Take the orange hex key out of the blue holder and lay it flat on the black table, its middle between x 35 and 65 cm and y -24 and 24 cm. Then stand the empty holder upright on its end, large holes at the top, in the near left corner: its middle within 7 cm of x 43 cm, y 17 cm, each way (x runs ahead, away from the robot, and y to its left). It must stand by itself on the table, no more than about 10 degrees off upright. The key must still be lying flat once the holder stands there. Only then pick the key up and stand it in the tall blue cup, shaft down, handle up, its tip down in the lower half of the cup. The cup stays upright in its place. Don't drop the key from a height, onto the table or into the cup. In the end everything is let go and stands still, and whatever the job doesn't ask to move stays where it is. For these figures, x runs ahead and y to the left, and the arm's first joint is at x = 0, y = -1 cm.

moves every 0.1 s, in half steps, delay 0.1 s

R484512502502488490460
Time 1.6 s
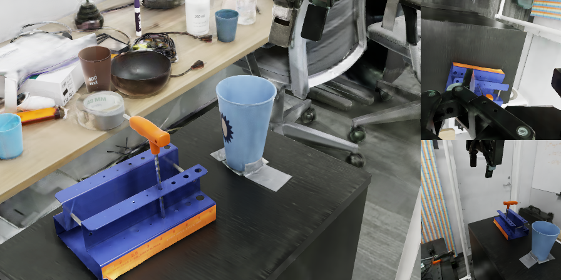C535 R524578396482595473452468418088e622507330

R468524505505476481460
R454534508509466471460
R444536513509458465468
R440536516511456461478
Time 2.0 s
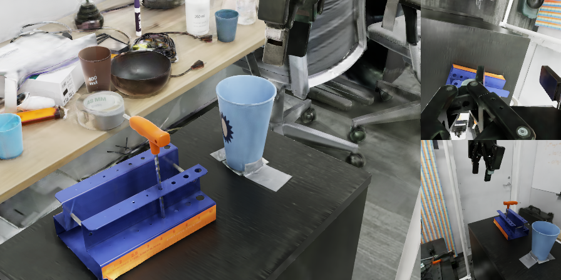C535 R521582395491596475458473414062e618505333

R441534520509456461487
R440532522509456461500
R442530523509456461500
R442530523508456462500
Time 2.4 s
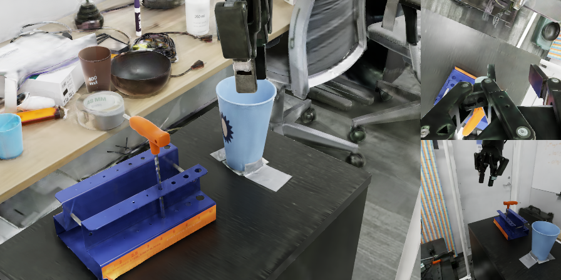C535 R512590396515597481475485404044e600502343

R440528522508456462500
R440528522508456462500
R440528522508456462500
R438528521508456462500
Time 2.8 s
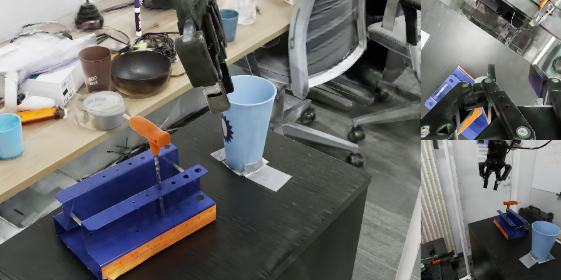C535 R506595397533594489491492401044e586502349

R438526521509458461500
R436526521509458461500
R436526521508458462500
R435528520508458462500
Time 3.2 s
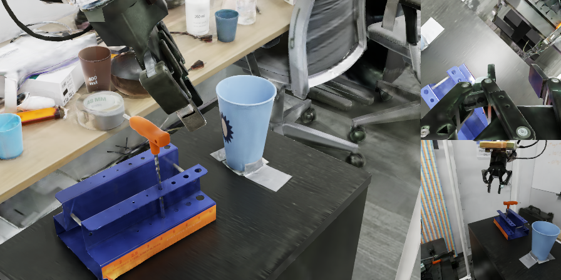C535 R499601399550587502511496401044e571507355

R435526520508458462500
R435526520510458463500
R435526520510458463500
R435526520510460463500
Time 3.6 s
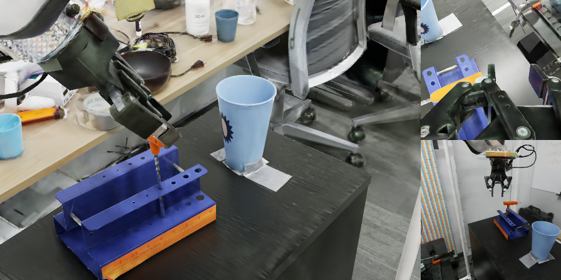C535 R491606401562576518531497405044e556514357

R435526520510460463500
R450516517506472472500
R457516518506474474500
R462512520505476476500
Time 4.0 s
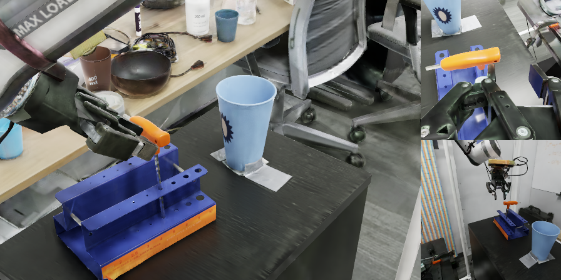C535 R484612402568565533548495412044e544522357

R464510521506476479500
R471504515505482482500
R480504512504484484500
R489500513503486486500
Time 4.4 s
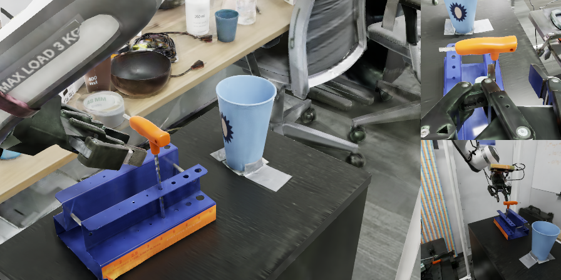C535 R480616404570558542556492418044e538527357

R492500514505486487500
R494500515505486487500
R496502516505486487500
R499504515504486484500
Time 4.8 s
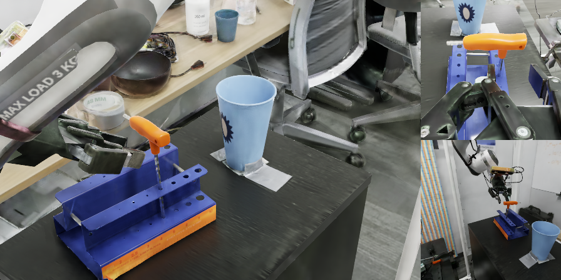C535 R479618406570553548561490422044e536530356

R498500510504488489500
R500494506503492493500
R500490504502494494500
R501486503
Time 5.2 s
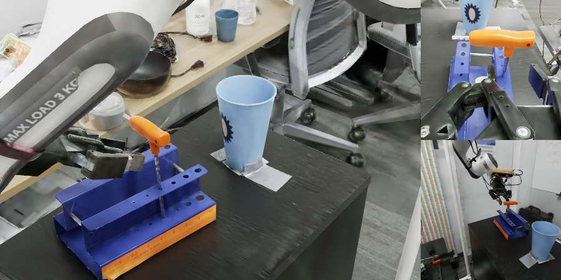C535 R479620407570550550563488424044e534531356

R501486503
R501486503
R502488501
R502490501
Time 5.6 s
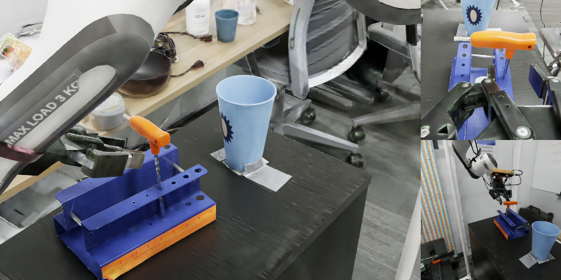C535 R479619408570549552564488424044e534531356

R500492500
R500494500
R500496500
hold
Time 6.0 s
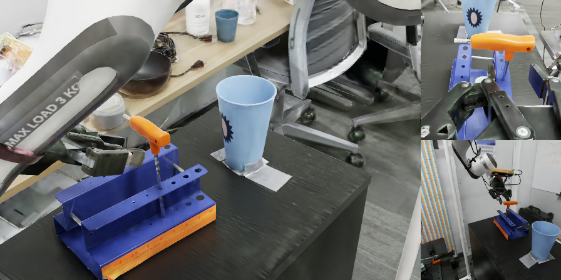C535 R479618408570548552565487425044e534531356

hold
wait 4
R512508507500504500500
R521514512500506500500
R528520517499508502500
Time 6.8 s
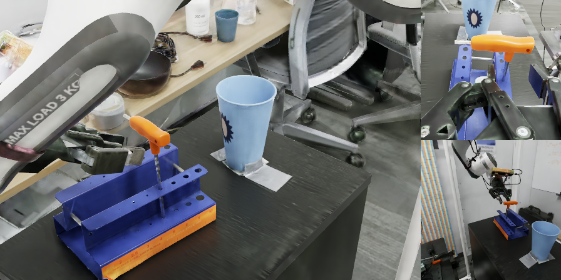C535 R479618408570549552565488425044e534531356

R526518516499508502500
R522520515500506504500
R519520512500506504500
R516520508500504506500
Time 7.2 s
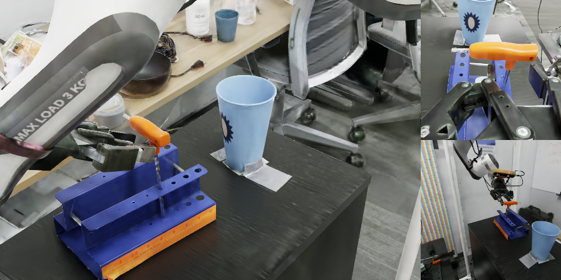C535 R482619411572547551563486423044e535531357

R516522508500504506500
R516522508501504509500
R515524510501504509500
R512520509501504509500
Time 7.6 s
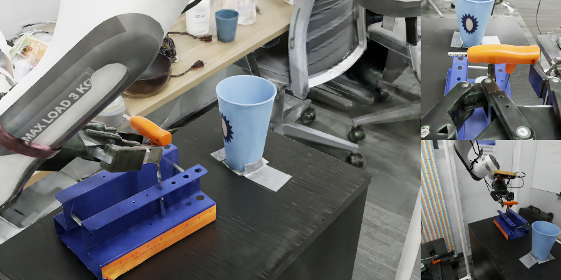C535 R485620412573546550562486423044e535530358

R509518505501502509500
R504516501501502509500
R502514501501502509500
R502514501501502509500
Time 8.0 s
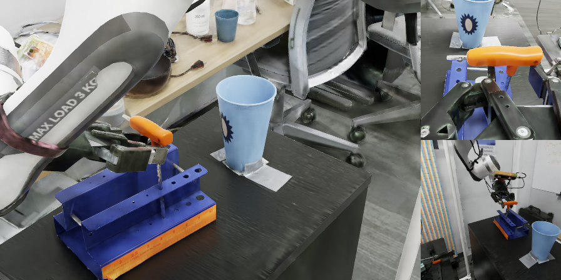C535 R486621413573547550562486423044e536530358

R500514500501502509500
R502512501500502506500
R503508499
R503504499
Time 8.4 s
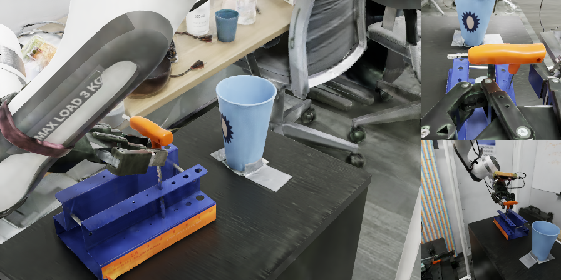C535 R486622413572548550562488423044e536529358

R501502496
R500502496
hold
hold
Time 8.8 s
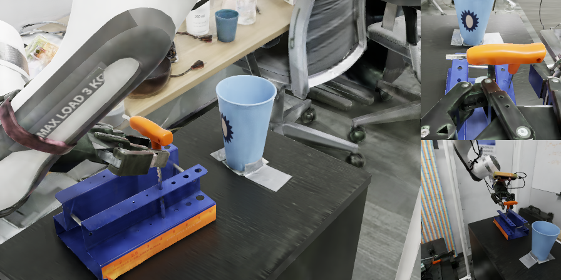C535 R486622413572549549562488422044e537529358

hold
hold
R498500499500500500460
R498500499500500500460
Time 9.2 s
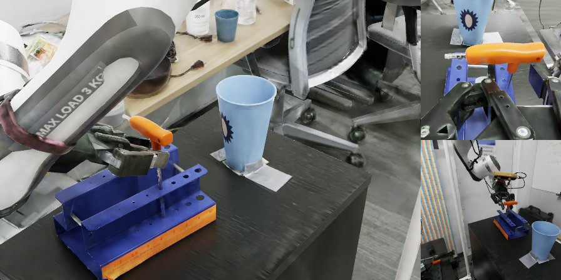C535 R486623413572549549561488422043e537529358

R498500499500500500460
R498500499500500500468
R498500499500500500477
R498500499500500500487
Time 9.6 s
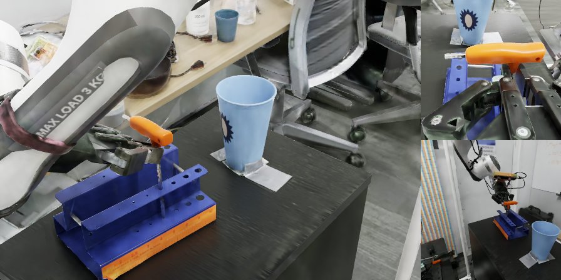C535 R486623413572549549561488422012e537529358

R498500499500500500489
R498500499500500500489
R498500499500500500489
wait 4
R497468503
R496434505
R493402506
R496378509
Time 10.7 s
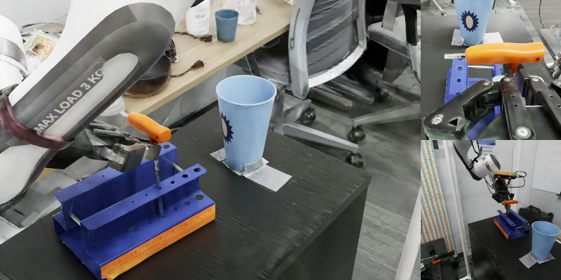C535 R485620413571550549561489422012e537528358

R496370509
R501372509
R503408508500498494490
R506444507501498492490
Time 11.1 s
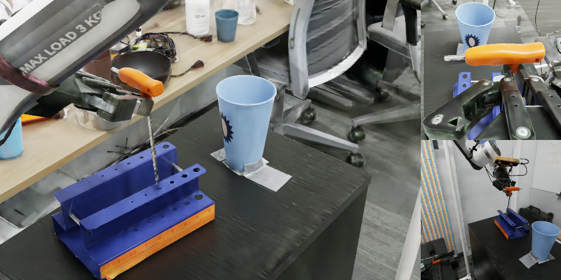C535 R484602414570552548561490422012e541524357

R506472507501498492490
R508486507502498490490
R508488507502498490490
R508488507502498490490
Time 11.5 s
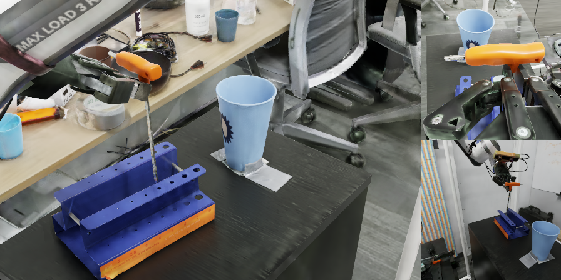C535 R484599413571552548561490422012e542523356

R505490508501498492490
R501492509502498494490
R497496507
R496498505
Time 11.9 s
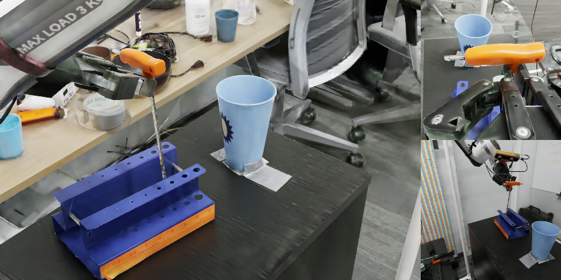C535 R485598414572550549561488422012e542523356

R495498502
hold
hold
hold
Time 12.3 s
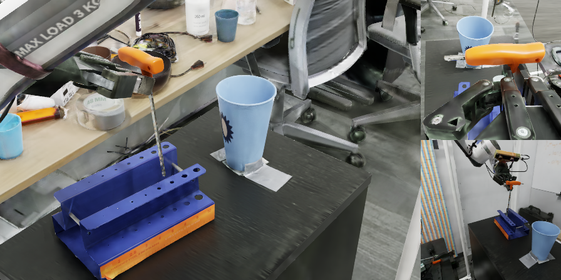C535 R484598414572549549562488422012e542523356

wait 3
R526488499491502514490
R550474498479504526490
R581476497470504538490
R603484494465506547490
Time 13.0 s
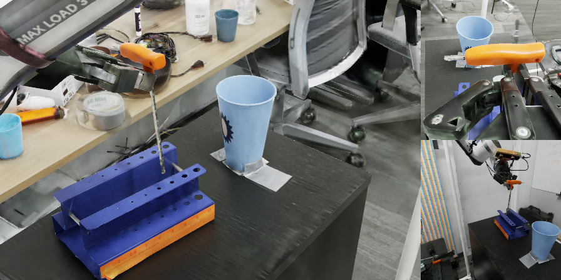C535 R486597415571553547561488422012e545521356

R596492490472504541490
R603504484472502541490
R606514476471502542490
R587520474475502537490
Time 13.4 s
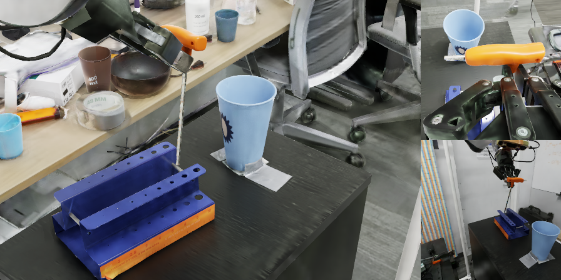C535 R497593417561570537561487422012e562510356

R595520476474504539490
R597524475473504543490
R580524477477502538490
R578540476475504542490
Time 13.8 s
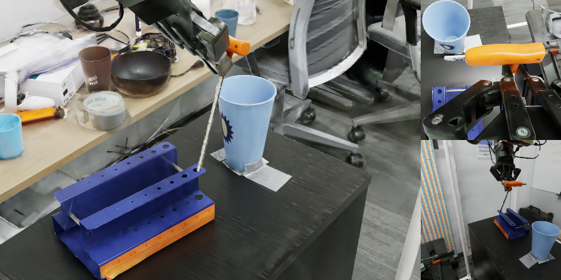C535 R509594417551582526561487422012e578504352

R572556474474504546490
R556556472477504538490
R551570474476504540490
R538580474475506544490
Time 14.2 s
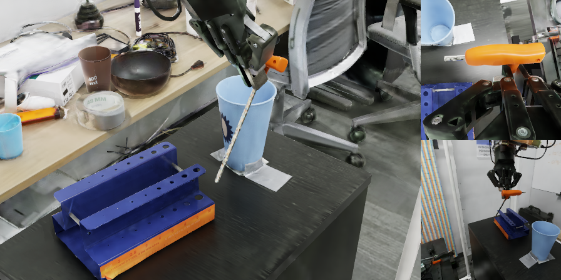C535 R518600417538591515562487423012e591502348

R526570476479506539490
R523578479476506540490
R515582478475506544490
R509570478479506539490
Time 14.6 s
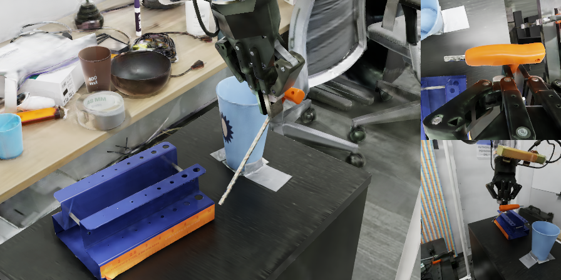C535 R523610416524597503563487424012e597502348

R508576479478508541490
R505580481476510545490
R501566481480508540490
R503574486479510539490
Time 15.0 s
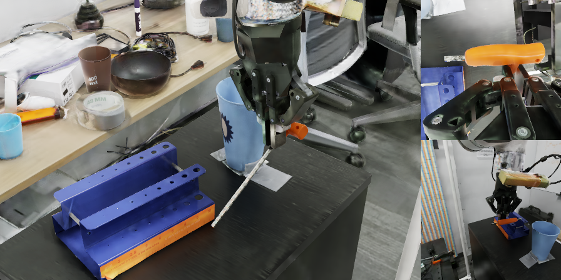C535 R524622414507599491564488424012e599502349

R499580487476510540490
R495570490480510535490
R498580495480510535490
R495582496480510535490
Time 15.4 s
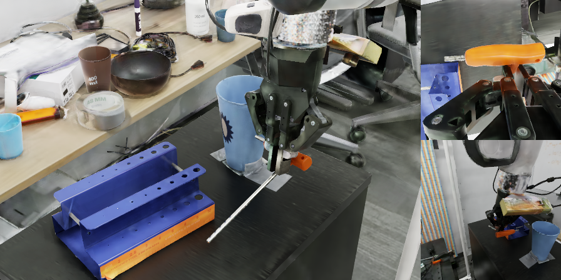C535 R525632413490597478564489424012e597502353

R493572495483510532490
R497572501488508525490
R497566501491508518490
R496558500494508515490
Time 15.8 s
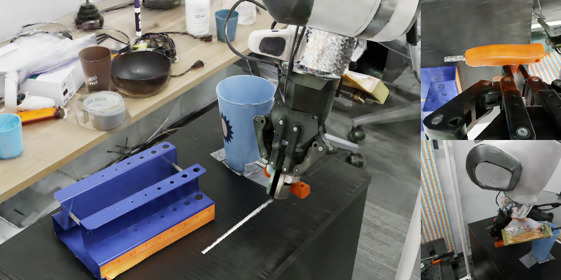C535 R525641412476592468564490424012e591503358

R496552505496508511490
R495542509498508510490
R496534509500508506490
R496528509500508504490
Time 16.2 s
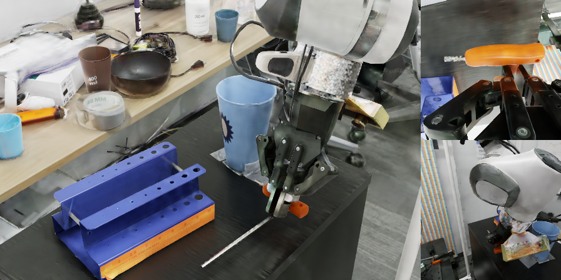C535 R525648411471589465565491424012e584505362

R497526507503508503490
R495524507503508503490
R496526505504508501490
R498522506504508501490
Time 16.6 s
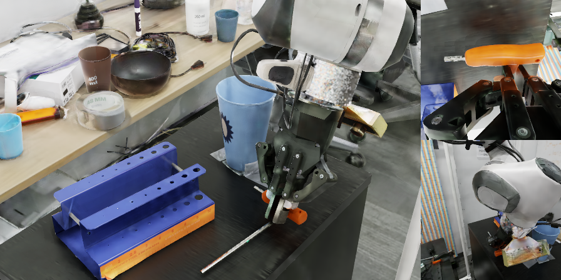C535 R525652412471589464565491425012e580506364

R498516506504508501490
R498512506504508501490
R496508505504510501490
R496506505504510501490
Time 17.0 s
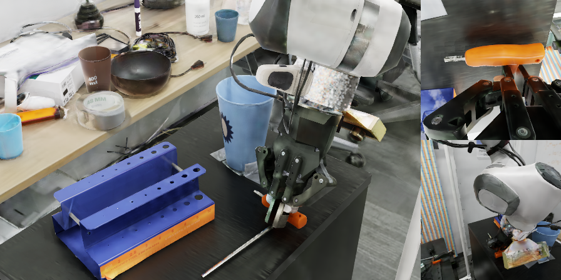C535 R525653412471589464565491425012e578506364

R496506505504510501490
R499506502502506501490
R501504496
R502504494
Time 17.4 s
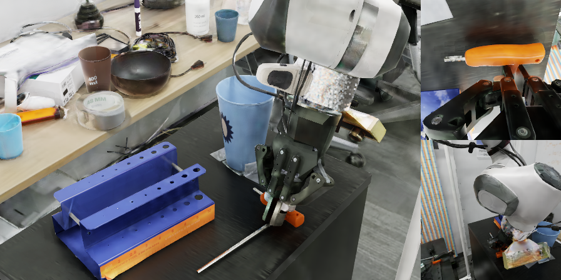C535 R525653413469589466563492423012e578506364

R502502494
R502502494
hold
hold
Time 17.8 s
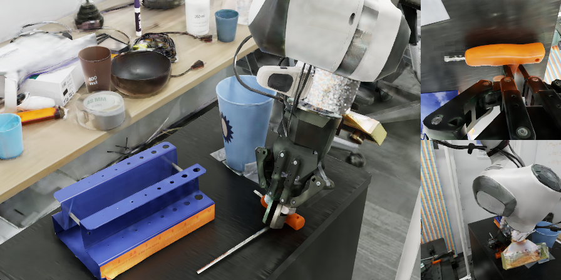C535 R525654412469589466562492422012e578506364

hold
hold
R501496503
R501496503499500502537
R501496503499500502537
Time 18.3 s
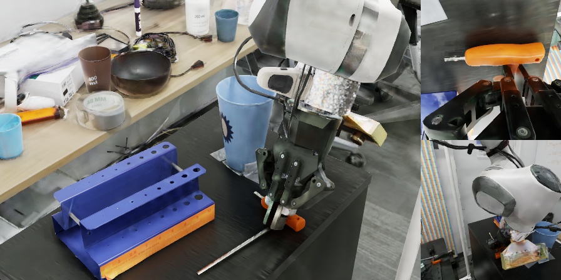C535 R525654412470589466562492422012e578506364

R505450515502500501536
R510406525504500500527
R484368524507500498518
R456342513507500498510
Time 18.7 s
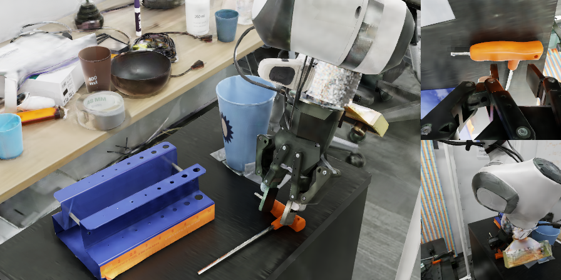C535 R525650415470590468563494423043e582505363

R433362496505500498500
R422396485503500497500
R419428482503500493500
R442462484502498490500
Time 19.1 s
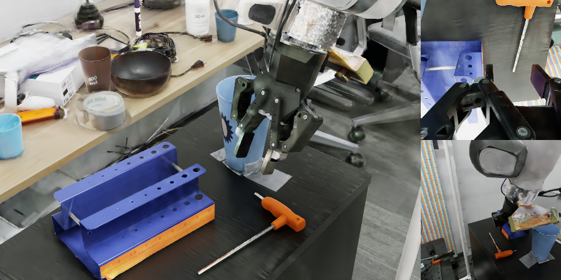C535 R515630417468591473563500422048e594502356

R438482489502498488500
R432494493502498488500
R424500497502500488500
R429506501502500488500
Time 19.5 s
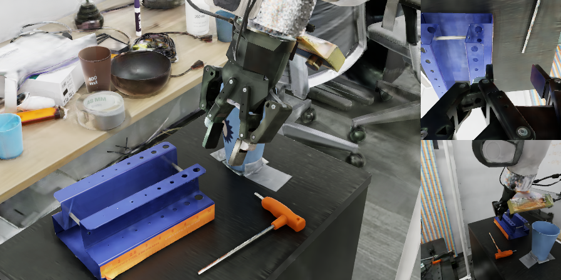C535 R505625414469591475564501423048e593502355

R435516503504502489500
R442524506504502491500
R448526506504502491500
R455524506503504493500
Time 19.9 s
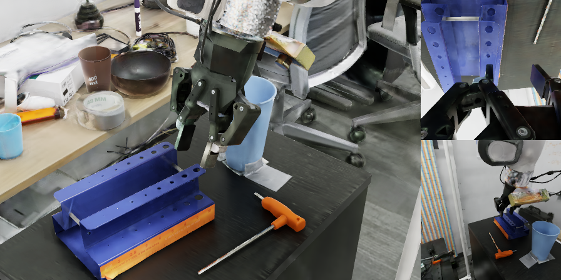C535 R497626413471593476566501425048e587503356

R459522506502504494500
R464518505502504494500
R466516504500504496500
R467514502500504496500
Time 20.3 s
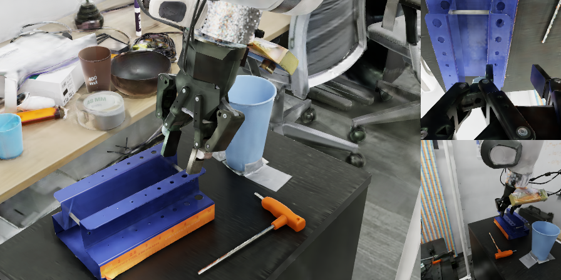C535 R493628412473594478566501425048e583504357

R467516502500504496500
R469516503501504496500
R475514503500506496500
R480512503500506496500
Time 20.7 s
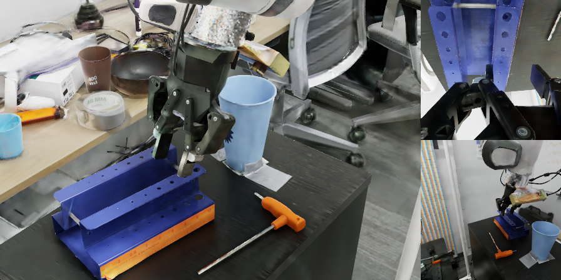C535 R490629412473594478566502425048e581504357

R484510502500506496500
R486508503500504496500
R488508504
R488508504
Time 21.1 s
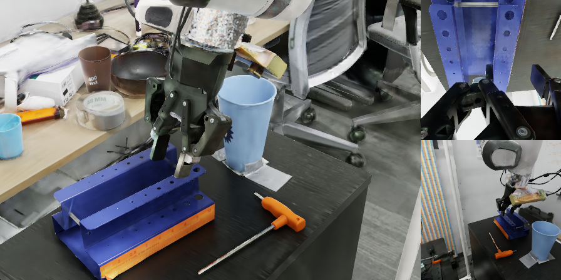C535 R489629412473594478566501425048e580504357

R490508503
R492506503
R499504504
R500500504
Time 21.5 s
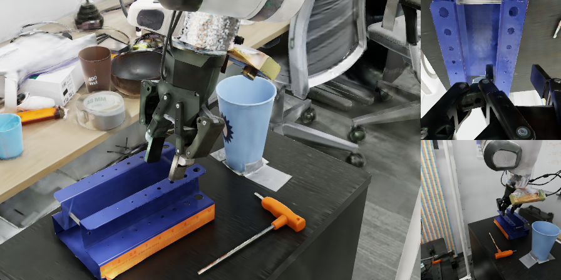C535 R487630412474594478565500424048e578505358

R505498504
R506496500
R505496498
R504498495
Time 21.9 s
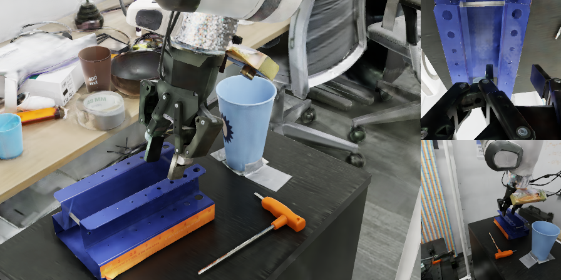C535 R487630413474594479564500423048e577505358

R504498495
R504498495
R503498497
R505498498
R498514493
R494528489
R490540488
R489538489
R485540494
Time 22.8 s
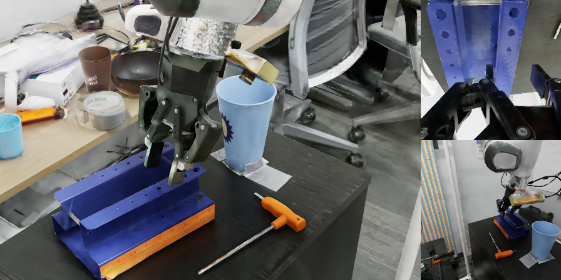C535 R487632411475594478565499424048e576505358

R484536498
R483534500
R483532500
R483532500503502503500
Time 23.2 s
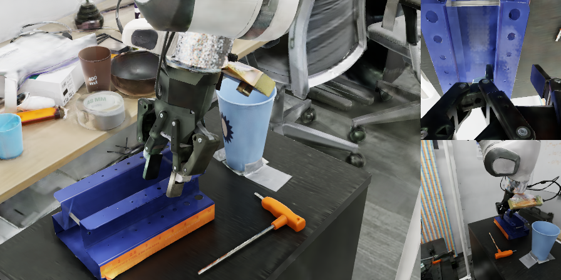C535 R487636410476594477565498424048e573506359

R483532500
R483532500
R485526501
R486520503
